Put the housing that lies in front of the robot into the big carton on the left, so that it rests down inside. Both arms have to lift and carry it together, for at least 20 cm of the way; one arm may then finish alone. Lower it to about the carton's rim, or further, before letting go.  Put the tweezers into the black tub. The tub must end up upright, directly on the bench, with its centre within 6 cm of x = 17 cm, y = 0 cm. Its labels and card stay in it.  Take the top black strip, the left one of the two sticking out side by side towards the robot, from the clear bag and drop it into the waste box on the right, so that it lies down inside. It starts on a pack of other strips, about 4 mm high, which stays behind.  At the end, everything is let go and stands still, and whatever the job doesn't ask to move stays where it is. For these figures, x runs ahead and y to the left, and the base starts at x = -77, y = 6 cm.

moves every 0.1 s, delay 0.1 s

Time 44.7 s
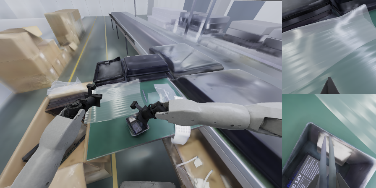C545 R492645331446580525543501590018e626588292 L431624366523542588597501474000e396637218 E500547

R498518489500498500490
R499526492
R499530495
R498525500e496520493
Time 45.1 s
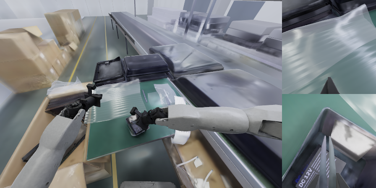C545 R492652327446581524541500591018e626591291 L431624366523542588597501474000e396637218 E500547

R497521499e496521492
R498517497
R499513496
R498504499500500500514
